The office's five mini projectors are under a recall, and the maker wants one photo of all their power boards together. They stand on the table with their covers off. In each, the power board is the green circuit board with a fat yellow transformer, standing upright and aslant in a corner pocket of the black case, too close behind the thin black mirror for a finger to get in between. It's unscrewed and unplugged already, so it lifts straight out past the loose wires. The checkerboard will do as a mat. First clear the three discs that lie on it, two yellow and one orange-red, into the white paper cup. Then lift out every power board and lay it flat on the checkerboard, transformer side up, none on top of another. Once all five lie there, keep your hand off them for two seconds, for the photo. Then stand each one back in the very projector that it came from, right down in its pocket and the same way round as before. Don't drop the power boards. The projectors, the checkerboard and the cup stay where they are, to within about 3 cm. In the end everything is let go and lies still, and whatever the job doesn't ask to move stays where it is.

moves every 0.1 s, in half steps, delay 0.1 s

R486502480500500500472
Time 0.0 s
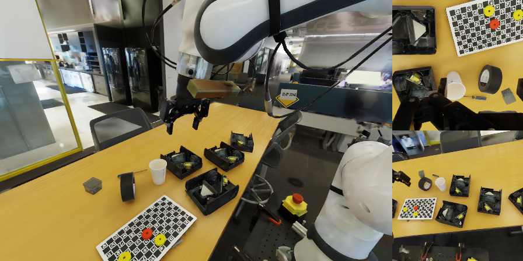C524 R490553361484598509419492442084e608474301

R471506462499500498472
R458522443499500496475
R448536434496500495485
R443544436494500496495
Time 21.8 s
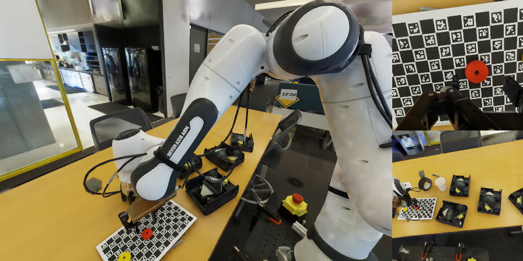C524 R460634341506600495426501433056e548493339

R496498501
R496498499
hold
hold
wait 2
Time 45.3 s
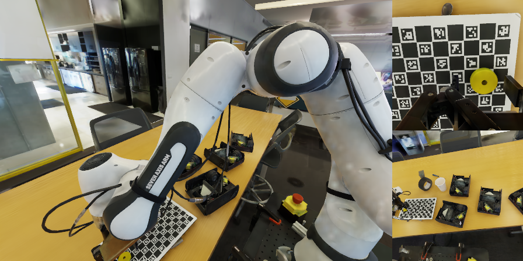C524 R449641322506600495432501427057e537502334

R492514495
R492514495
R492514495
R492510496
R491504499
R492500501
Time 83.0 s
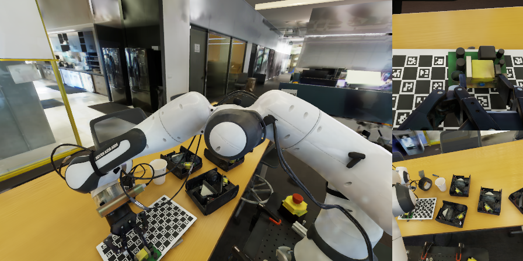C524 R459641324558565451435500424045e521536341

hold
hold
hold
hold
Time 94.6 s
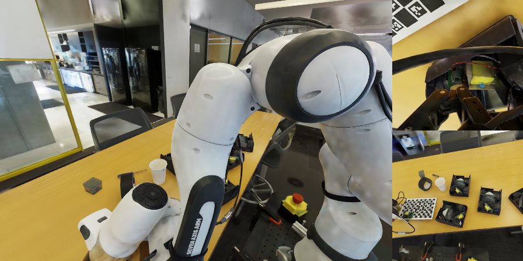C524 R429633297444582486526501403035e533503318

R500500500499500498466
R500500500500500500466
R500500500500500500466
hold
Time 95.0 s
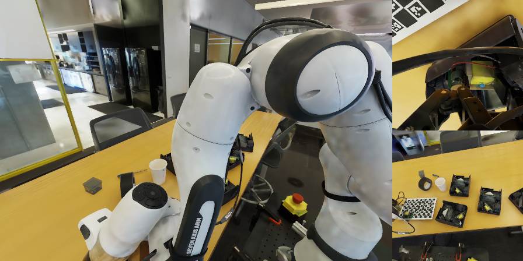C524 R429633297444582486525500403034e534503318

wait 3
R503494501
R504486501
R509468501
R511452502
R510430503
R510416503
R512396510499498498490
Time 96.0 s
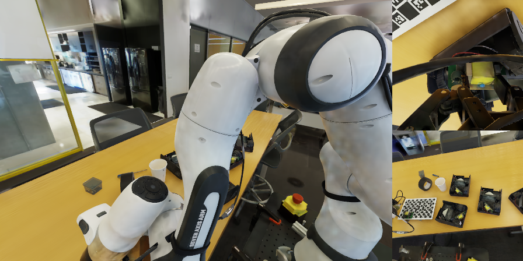C524 R429627297444582486525500403034e537499319

R515384518501498497490
R526404542503494486490
R528436543506494487490
R535460560509490478490
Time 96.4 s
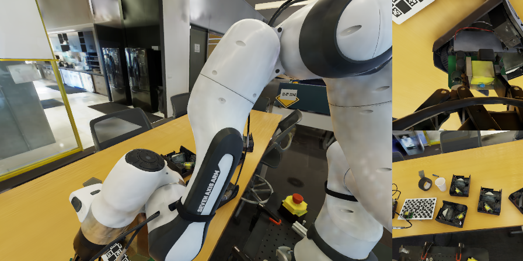C524 R431613299448584485526499404034e546491327

R529478549508488480490
R529484556509482473490
R527486563510480469490
R525486570512476462490
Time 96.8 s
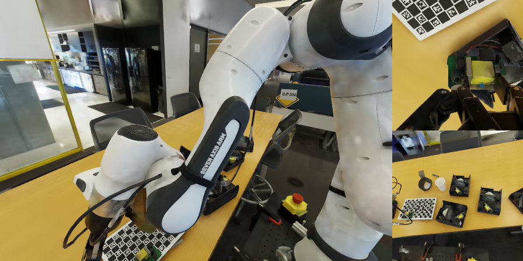C524 R438611309462592488531501405034e554488335

R522484571512476462490
R519486570511476460490
R518490568511476460490
R515496565511476460490
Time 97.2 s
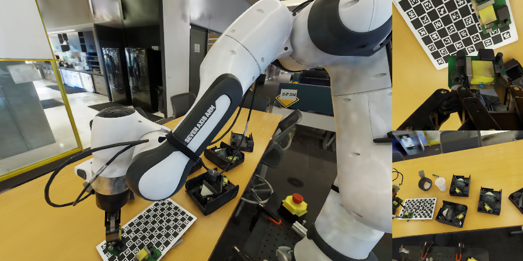C524 R445610322485599496541502409034e556487339

R511504564511474460490
R508514567512474462490
R504522571513474461490
R504530569515474460490
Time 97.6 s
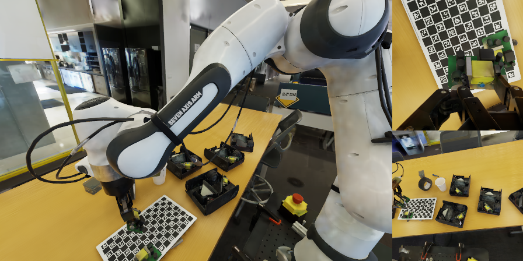C524 R453609335509599506551500414034e554489341

R503534567517474460490
R502538565517474460490
R502542563520474461490
R502548563520476461490
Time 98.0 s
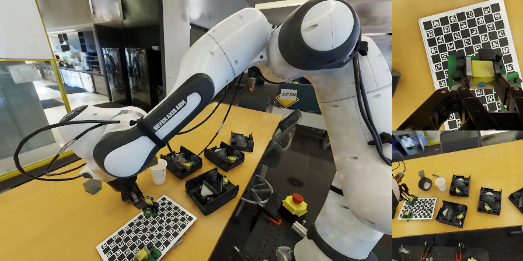C524 R460611348529594520559499420034e547495342

R504552563522476460490
R503558561522476460490
R502564559524476461490
R502574552524476461490
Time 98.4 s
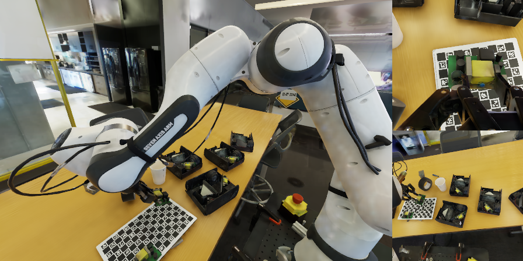C524 R465616360544581538567498426034e539502341

R501582549526476461490
R495590534522478466490
R490592521516482473490
R486586509511486479490
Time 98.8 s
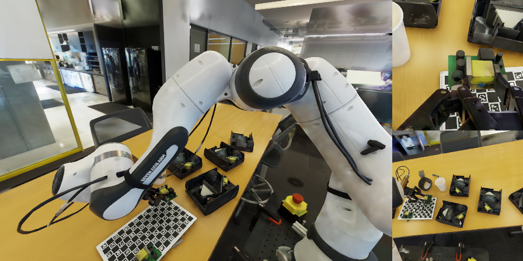C524 R469625369553565554573496432034e531512339

R485574505506490483490
R484556502504492488490
R482550496501494491490
R482544492498496494490
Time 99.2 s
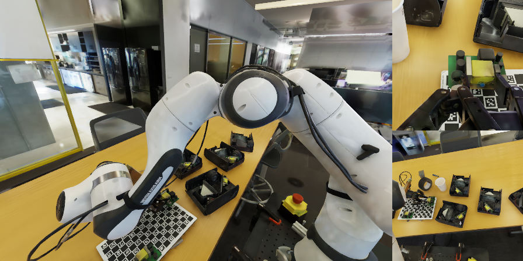C524 R470633371555558560576495435034e526520338

R483542489496496495490
R485542488497496497490
R485542488497496497490
R485544488497496497490
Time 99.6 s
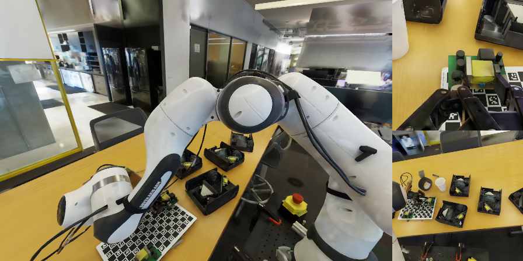C524 R470636371556557560576495435034e525523338

R485546488
R483544489
R483538489
R483534487
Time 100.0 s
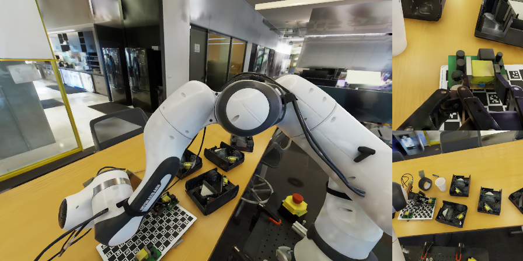C524 R470638371556557560576494435034e524524338

R483530487
R483528487
R483528489
R485528488
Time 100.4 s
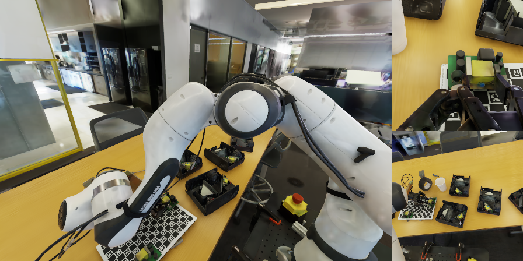C524 R469639371556557560576494435034e524525337

R488524491
R492516495
R496506499
hold
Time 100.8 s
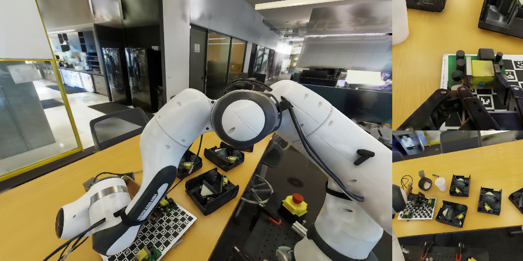C524 R468642370555556561577493437034e522528335

hold
R506500498
R505500496
R505500496
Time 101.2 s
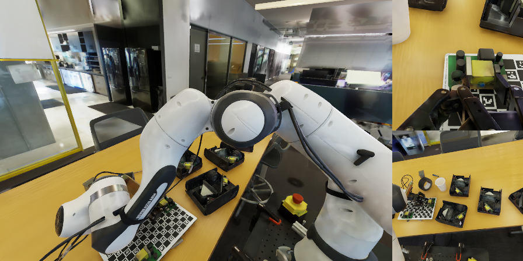C524 R467642370555557561577493436034e522528335

R505500496
R505500496
R506500498
R504500499
R504500499
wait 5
R502500499500500500515
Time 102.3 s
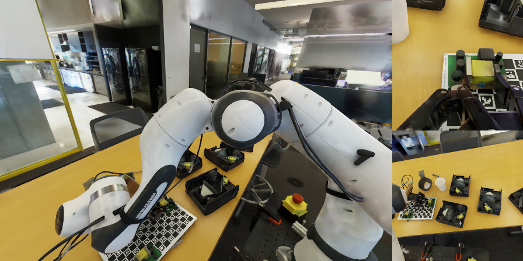C524 R467642370556557560577493436034e522528336

R502500499500500500515
R502500499500500500515
R500498500500500500508
R498496501
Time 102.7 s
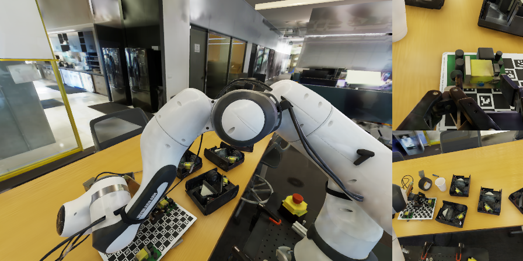C524 R468643369556558560577492436049e523528336

R496494501
R496494501
R498496501
hold
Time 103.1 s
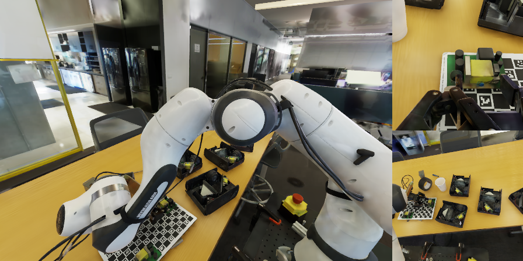C524 R468642369556558560577492436049e523528336

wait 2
R494492496
R488486490
R489452481496504506500
R492418473489510510500
R515408484482518519500
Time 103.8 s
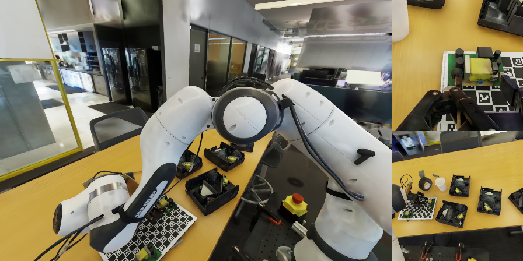C524 R466640368555560559576493436049e524525336

R542410498475524526500
R568430516471528532500
R584448525470528534500
R592462526471528536500
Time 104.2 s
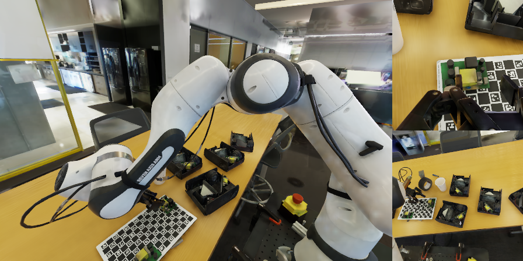C524 R469628367552573543569493428049e533511341

R595468521473528537500
R593472517476528539500
R592470518478528540500
R590472518479526542500
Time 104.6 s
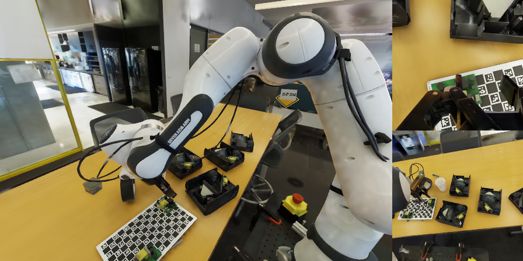C524 R480624372542588523557494418049e550496347

R589470521481524541500
R587472524482524543500
R585472524483524542500
R584472525486524543500
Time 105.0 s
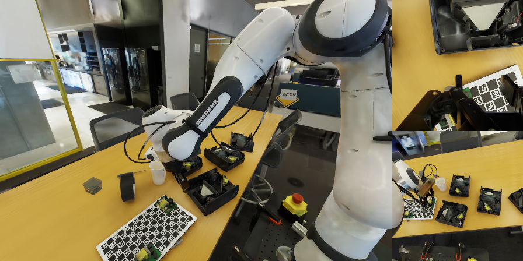C524 R492621376525597507544495410049e566484344

R582474526489524545500
R579474529491522546500
R577476531493522545500
R576476534497522546500
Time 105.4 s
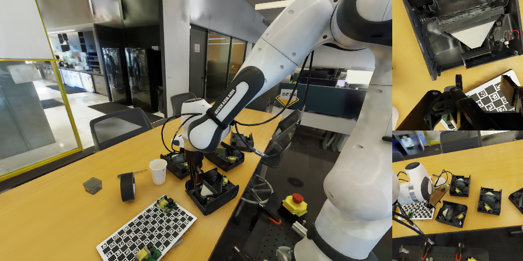C524 R504620380502600495530495405049e577477336

R575478537499522545500
R576478540501522544500
R575480543503522544500
R571482542503522544500
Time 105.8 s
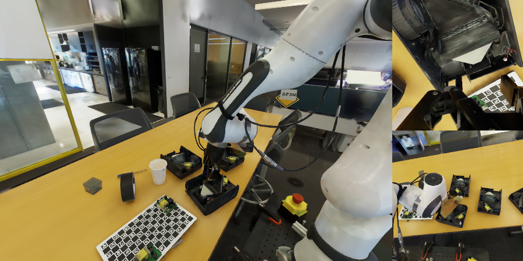C524 R516618385477597492515496401049e584474327

R564484543504522545500
R559486540506522547500
R554486538506520547500
R547488536505520549500
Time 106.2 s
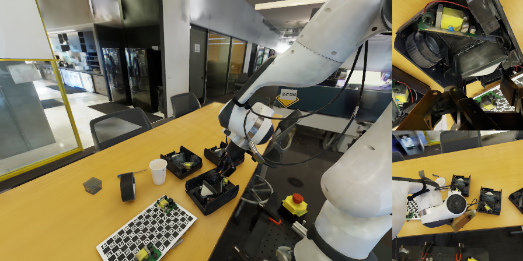C524 R529618391456590499499498400049e588473324

R541486536507518549500
R524484532507512538500
R518492532507506530500
R508498529506502523500
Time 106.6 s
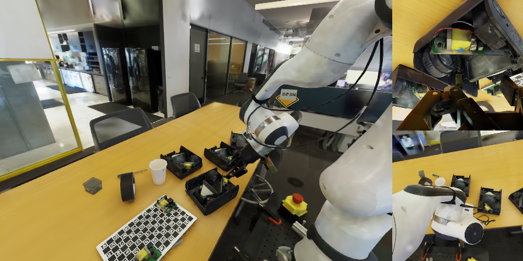C524 R539619395440580507487498401049e591473326

R505506530506502521500
R504510528507502519500
R504512528506500517500
R501510527505500515500
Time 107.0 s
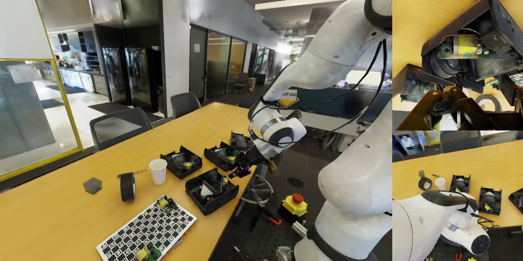C524 R542620396435575510483499401049e592473329

R500508528505498513500
R491508529506498511500
R485510529505496509500
R481510528505496509500
